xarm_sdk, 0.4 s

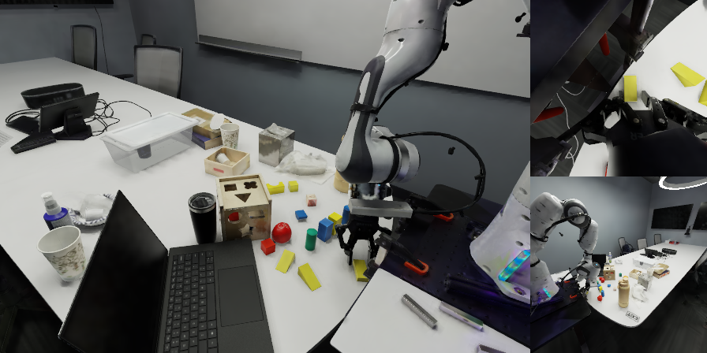R 259 35 21, -25 35 -90, 81 59 0, 48. Camera 120 598 609, 54 -65 -54, -76 -65 2
arm.set_servo_cartesian([259.4, 34.9, 21.5, 179.8, -25.8, 126.3])
arm.set_gripper_position(461)

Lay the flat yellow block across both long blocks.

arm.set_servo_cartesian([258.2, 33.3, 20.4, 180.1, -25.2, 126.2])
arm.set_gripper_position(469)
